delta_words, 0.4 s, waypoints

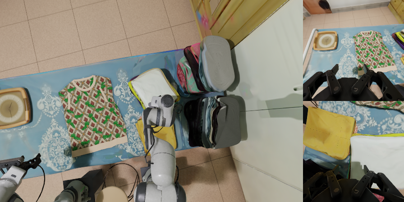R 89 1253 89, 0 100 0, -53 0 85, 86. L -686 1029 -211, -9 88 47, 99 3 13, 88. Camera 1437, 0 100 10, 100 0 0

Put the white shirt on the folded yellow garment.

R left 2 down 29 away 2 tipleft 1 close 37
